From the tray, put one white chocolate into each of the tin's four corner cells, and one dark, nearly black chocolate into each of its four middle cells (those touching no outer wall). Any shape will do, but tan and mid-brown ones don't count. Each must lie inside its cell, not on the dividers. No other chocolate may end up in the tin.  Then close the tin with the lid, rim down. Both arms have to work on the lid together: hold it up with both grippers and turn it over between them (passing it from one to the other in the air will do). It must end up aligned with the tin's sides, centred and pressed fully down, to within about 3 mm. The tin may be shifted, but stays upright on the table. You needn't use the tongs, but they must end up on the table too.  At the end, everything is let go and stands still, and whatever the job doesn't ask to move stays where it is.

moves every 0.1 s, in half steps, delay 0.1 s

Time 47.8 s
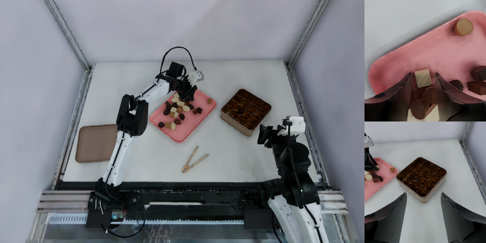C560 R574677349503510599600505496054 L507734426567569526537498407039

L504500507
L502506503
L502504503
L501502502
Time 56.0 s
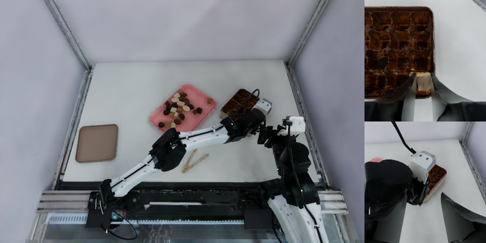C560 R574677349503510599600505496054 L576719378558549564574499433023

L496528501497502507505
L493526500497502507500
L494512499499502506500
L493504497499502506500
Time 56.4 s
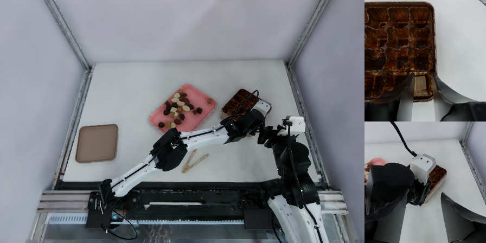C560 R574677349503510599600505496054 L576722378559550564574499433028

L493502497499500506500
L493504497
L493490497
L493478497501500502500
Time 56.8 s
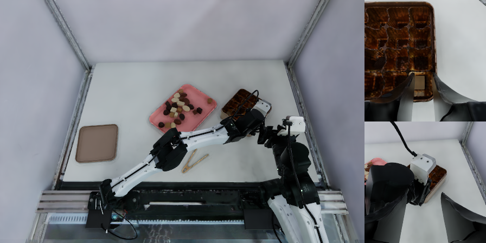C560 R574677349503510599600505496054 L576722378559550563574499433028

L494450499502500496500
L494422499505500489500
L473406496508494487526
L452392493509490484526
